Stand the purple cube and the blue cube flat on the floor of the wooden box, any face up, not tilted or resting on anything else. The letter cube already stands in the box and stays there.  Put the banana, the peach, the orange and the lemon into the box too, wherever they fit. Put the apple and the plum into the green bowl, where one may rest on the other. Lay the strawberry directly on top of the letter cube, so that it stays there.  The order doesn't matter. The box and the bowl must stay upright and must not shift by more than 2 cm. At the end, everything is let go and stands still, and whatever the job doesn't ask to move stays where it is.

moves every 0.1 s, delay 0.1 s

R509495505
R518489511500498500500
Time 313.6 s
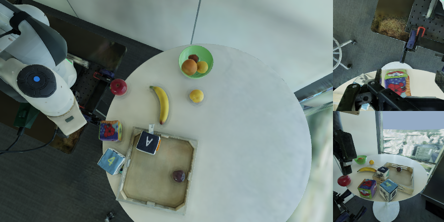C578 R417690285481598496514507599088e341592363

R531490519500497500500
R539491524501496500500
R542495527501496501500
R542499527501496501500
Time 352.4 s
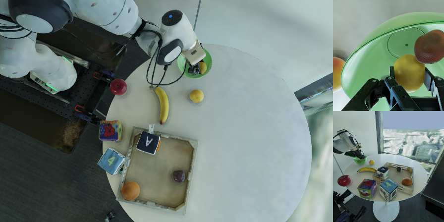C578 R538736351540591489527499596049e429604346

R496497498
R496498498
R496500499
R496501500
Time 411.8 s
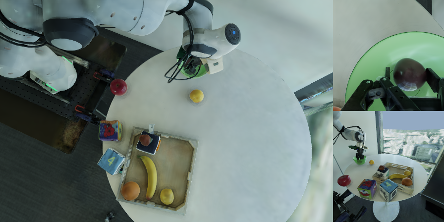C578 R523737357469594514540500592062e439616342

hold
hold
hold
hold
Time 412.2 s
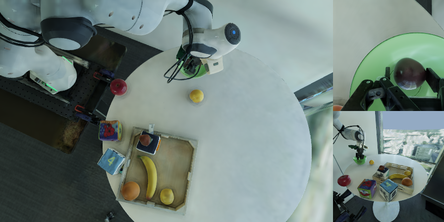C578 R523736356469594514540500591062e439615342

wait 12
R502500501
R502499500
hold
hold
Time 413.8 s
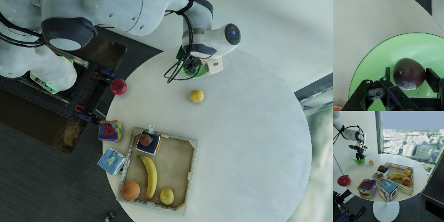C578 R523737356469594514540500591062e439615342

hold
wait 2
R504487498
R508473496
R514454490499501498506
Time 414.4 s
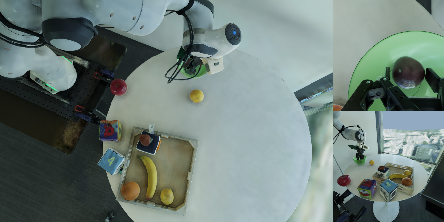C578 R524735356469594514540500592062e439615342

R518441485498502496506
R516440477496504494509
R512445472495505493505
R506458464494506492507
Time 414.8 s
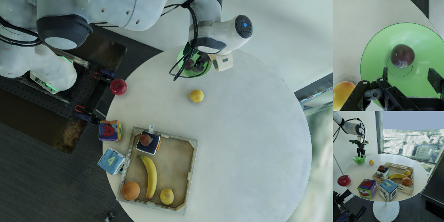C578 R531721353474596514541498591071e437613341

R502470457493507492500
R497486451492507491500
R494499448491507490500
R490506448491507490500
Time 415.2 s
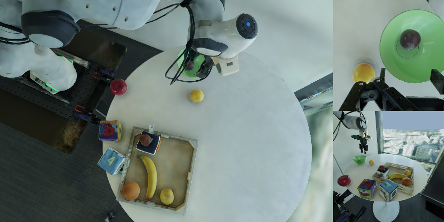C578 R535712342483598511546498589077e433609340

R488513451491506490500
R487514456492505491500
R486514462493504492500
R486511469494504494500
